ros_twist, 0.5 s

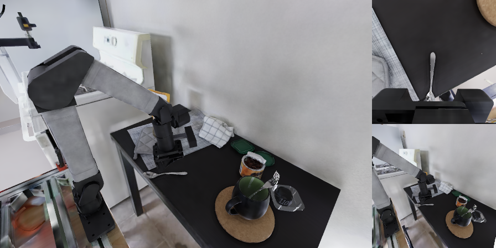R 238 -6 59, 10 -9 -99, -50 -87 3, 30. Camera 22 -408 539, 54 64 -55, 77 -64 1

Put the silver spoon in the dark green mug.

twist: {linear: {x: 0.037, y: -0.014, z: -0.080}, angular: {x: -0.01, y: -0.02, z: -0.04}}
gripper: {position: 0.030}
